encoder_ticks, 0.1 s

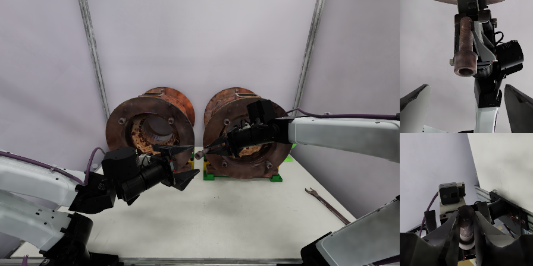R joints 29 70 56 -18 -32 75, 249 -33 250, 38 82 -43, -22 -37 -90, 13. L joints -67 51 16 37 -27 -104, 175 20 248, 77 -63 3, 14 21 97, 73. Camera -238 -42 500, 93 8 -37, 9 -100 0
2383,2848,2690,1844,1683,2896,13,1288,2631,2234,2465,1738,861,73

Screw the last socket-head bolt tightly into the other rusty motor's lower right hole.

2383,2849,2695,1838,1685,2895,0,1325,2694,2265,2531,1790,857,74
